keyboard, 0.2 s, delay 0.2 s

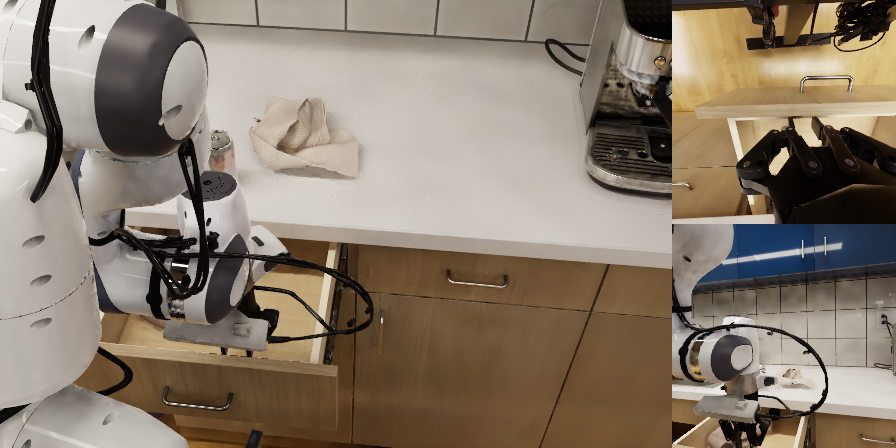R -149 923 676, 1 100 4, -99 0 11, 34. Camera 1062, 0 70 71, 100 0 0

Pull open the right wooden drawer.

> d7 r25 w12 z31
